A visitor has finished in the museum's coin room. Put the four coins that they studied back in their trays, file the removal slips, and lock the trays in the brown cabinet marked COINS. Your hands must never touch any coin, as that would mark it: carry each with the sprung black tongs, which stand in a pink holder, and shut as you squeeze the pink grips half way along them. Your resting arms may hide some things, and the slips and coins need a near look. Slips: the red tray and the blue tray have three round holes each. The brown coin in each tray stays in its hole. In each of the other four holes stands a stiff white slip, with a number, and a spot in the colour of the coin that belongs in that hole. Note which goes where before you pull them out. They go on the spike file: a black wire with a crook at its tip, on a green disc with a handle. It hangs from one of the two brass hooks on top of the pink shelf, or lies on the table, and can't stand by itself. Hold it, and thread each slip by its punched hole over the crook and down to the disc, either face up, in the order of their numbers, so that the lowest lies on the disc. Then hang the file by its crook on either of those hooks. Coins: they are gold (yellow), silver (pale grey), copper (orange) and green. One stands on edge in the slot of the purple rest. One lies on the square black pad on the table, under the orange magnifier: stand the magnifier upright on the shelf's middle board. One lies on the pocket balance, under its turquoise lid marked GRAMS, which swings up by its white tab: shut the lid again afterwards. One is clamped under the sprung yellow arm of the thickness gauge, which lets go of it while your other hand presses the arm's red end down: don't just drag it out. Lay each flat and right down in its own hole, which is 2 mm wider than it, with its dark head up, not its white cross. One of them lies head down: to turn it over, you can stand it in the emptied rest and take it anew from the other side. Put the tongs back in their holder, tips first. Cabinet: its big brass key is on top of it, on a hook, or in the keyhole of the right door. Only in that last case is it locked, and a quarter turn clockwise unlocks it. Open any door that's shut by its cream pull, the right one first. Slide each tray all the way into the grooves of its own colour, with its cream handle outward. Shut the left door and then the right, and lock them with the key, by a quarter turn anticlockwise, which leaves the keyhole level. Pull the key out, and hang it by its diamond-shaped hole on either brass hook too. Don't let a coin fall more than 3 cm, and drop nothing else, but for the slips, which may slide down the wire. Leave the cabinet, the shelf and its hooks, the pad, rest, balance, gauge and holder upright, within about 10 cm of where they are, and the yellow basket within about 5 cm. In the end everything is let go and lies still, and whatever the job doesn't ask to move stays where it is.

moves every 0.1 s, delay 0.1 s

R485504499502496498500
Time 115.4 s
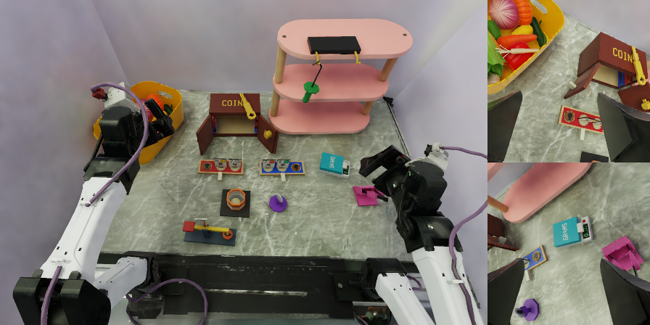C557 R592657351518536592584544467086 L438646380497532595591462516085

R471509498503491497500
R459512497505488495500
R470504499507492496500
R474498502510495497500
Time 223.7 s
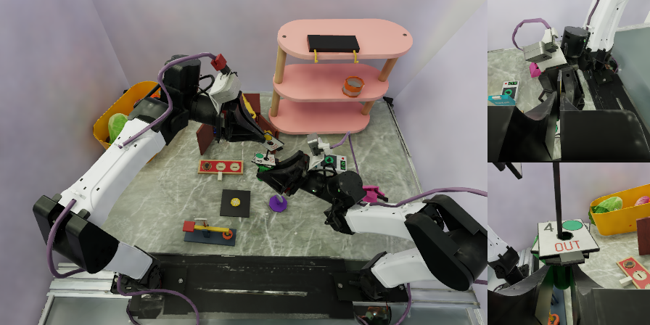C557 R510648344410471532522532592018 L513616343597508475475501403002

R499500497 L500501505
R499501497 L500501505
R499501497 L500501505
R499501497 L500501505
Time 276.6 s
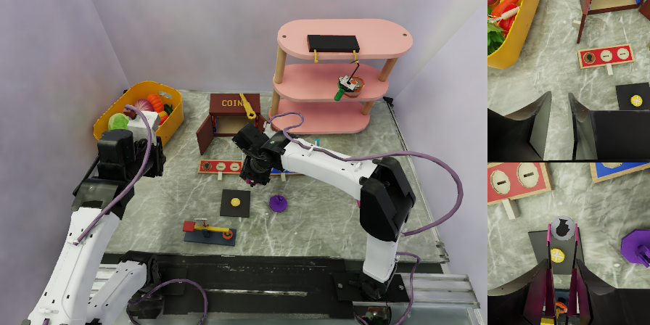C557 R506689360492587549596519482030 L444655358516550585599498483018

R476498539535493487500
R476498539536493487500
R478501537534494488500
R482504534532495488500
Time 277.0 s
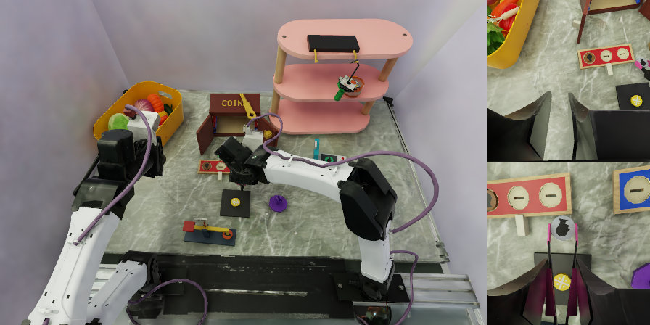C557 R498692366494574567599510498030 L444655358516550585599498483018

R488505529528497489500
R494505525522499492500
R497502521518501495500
R500499519515503497500
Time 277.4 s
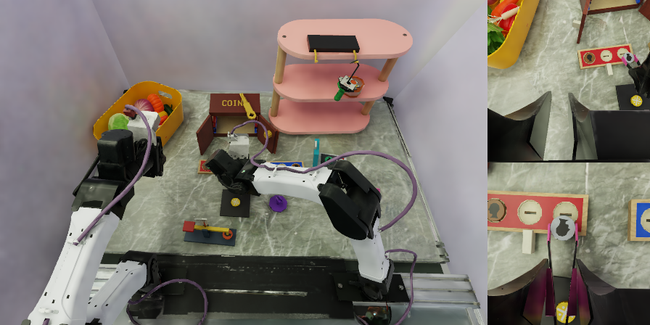C557 R494697370494564577600502506030 L444655358516550585599498483018

R501499516513504498500
R502501513511504498500
R502503511510504497500
R503504511509503497500
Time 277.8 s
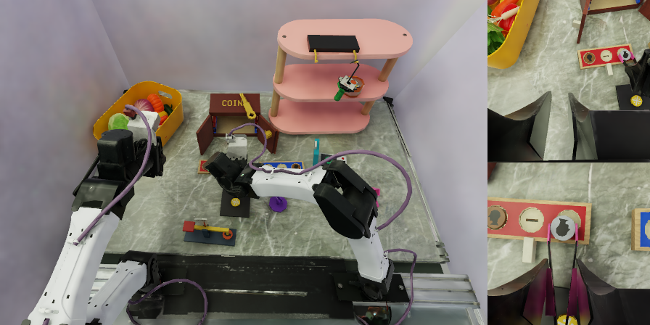C557 R493699372494561579600501506030 L444655358516550585599498483018

R503502511509504497500
R504499510509504498500
R504496510509504498500
R505495509508504499500
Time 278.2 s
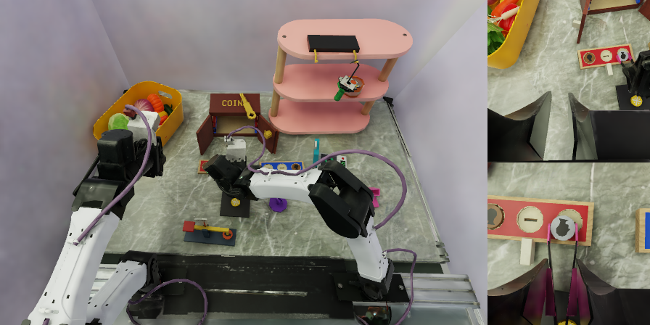C557 R493701372495560580600500507030 L444655358516550585599498483018

R505494509508504498500
R505495509508504498500
R504494508507504498500
R504496506505503498500
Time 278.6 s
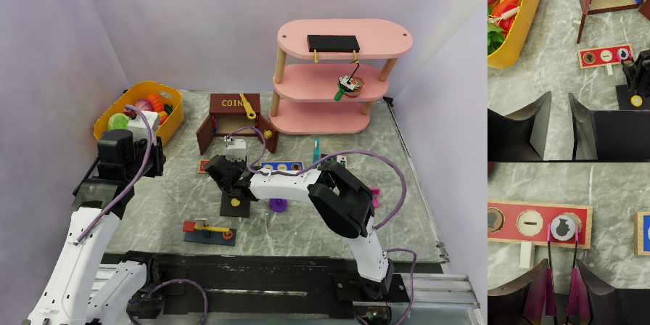C557 R493700373496557582600500506030 L444655358516550585599498483018

R504498504503503499500
R503499503
R502500501
hold
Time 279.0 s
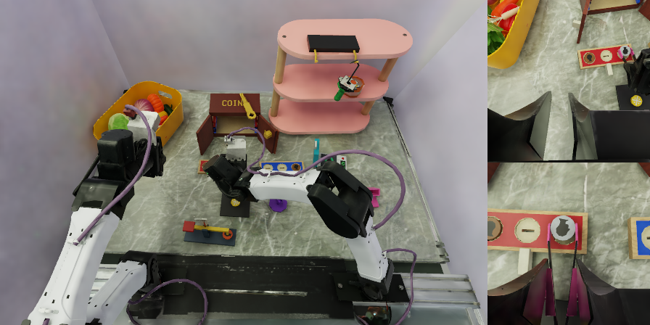C557 R494699374498554584600498503030 L444655358516550585599498483018

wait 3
R500503499
R500506499
R500507498500500500500
R500508498
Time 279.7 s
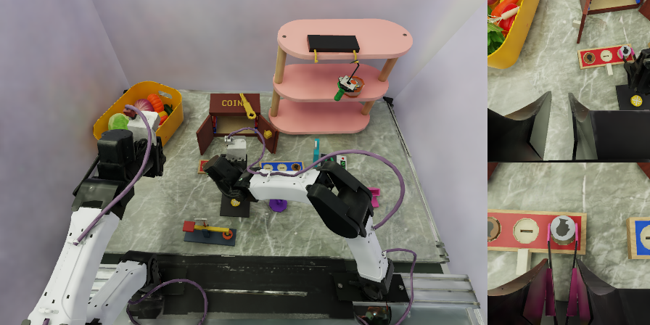C557 R494700374499554584600497503030 L444655358516550585599498483018

R499505498
R498502499
R497499500
R498499500
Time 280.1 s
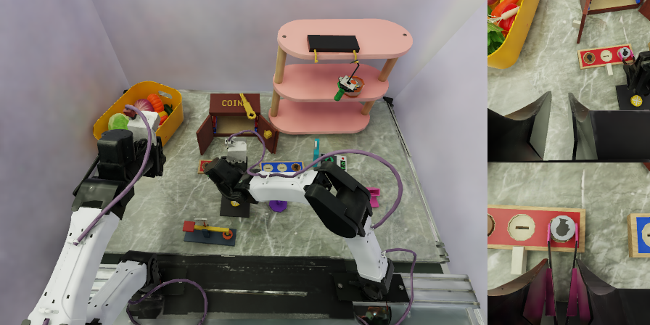C557 R494702374499554584600497503030 L444655358516550585599498483018

hold
hold
hold
hold
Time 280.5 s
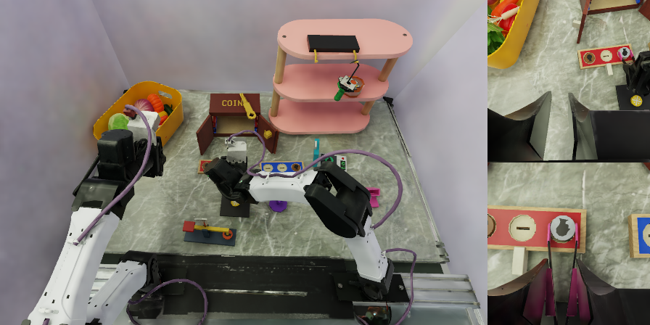C557 R494702374499554584600497503030 L444655358516550585599498483018

R499499499
R499499499
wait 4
R500499500500501500505
R500499500500501500505
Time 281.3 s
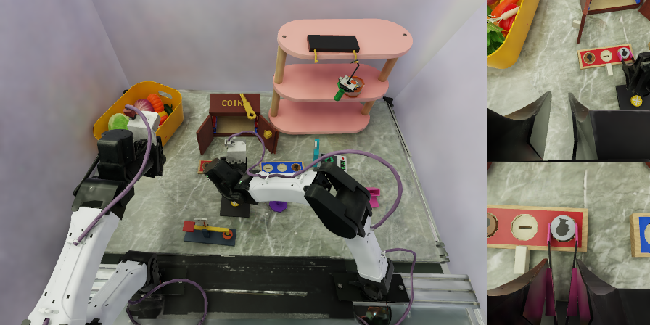C557 R494702374499554584600498503031 L444655358516550585599498483018

hold
hold
hold
hold
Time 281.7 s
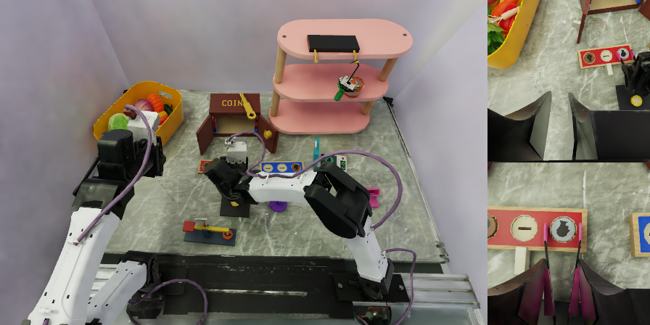C557 R494702374499553585600498502036 L444655358516550585599498483018

R500498500
R499497500
R499496500
R498496501
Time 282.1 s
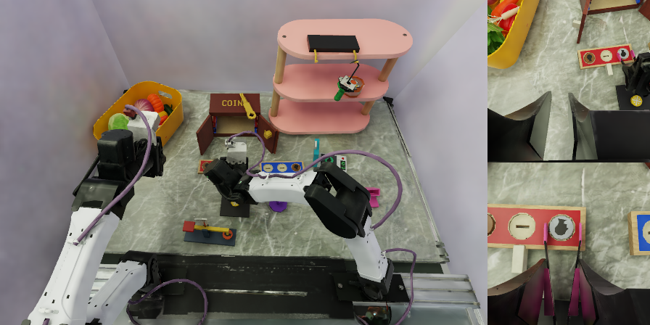C557 R494702373500554584600497502036 L444655358516550585599498483018

R498495501
R497495502
R497495502
R498496501
R498497501
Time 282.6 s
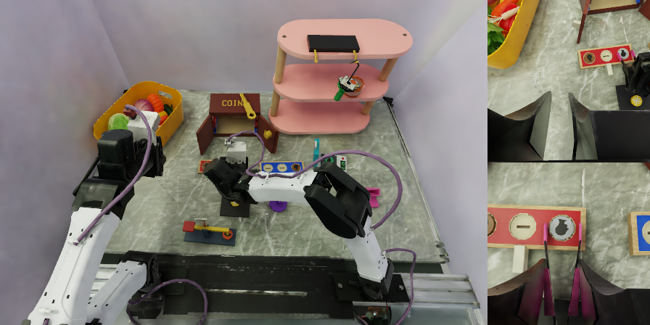C557 R494701373499554584600497502036 L444655358516550585599498483018

hold
hold
R500485499500499500500
R501471497501498500500
R505471484502490501500
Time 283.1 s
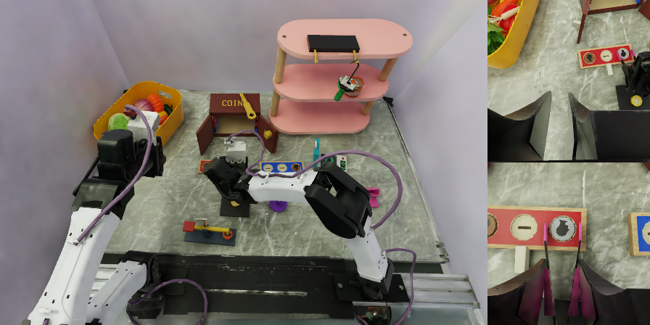C557 R494701373500554584600497502036 L444655358516550585599498483018

R508473471503482502500
R511477460504475503500
R506483458504470505500
R500487459504468507500
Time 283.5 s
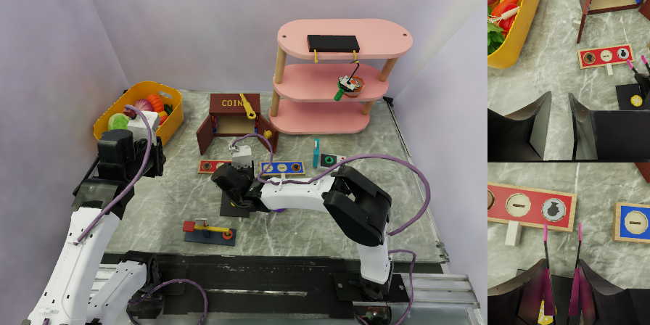C557 R500697363488554584598494518036 L444655358516550585599498483018

R499490460504467507500
R498490459505467507500
R497487459505467508500
R493486469505474508500
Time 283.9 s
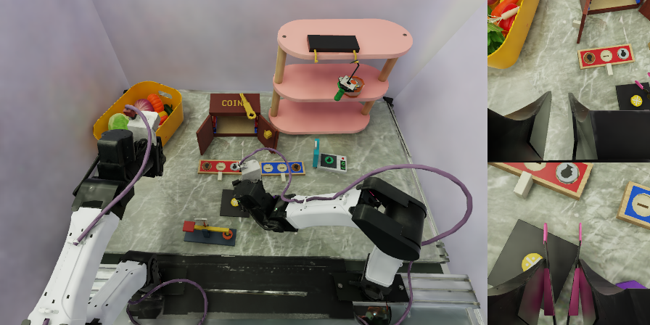C557 R504698351466553578590495543036 L444655358516550585599498483018

R492488472504476508500
R492491475504478508500
R496497474504478506500
R496495478503482506500
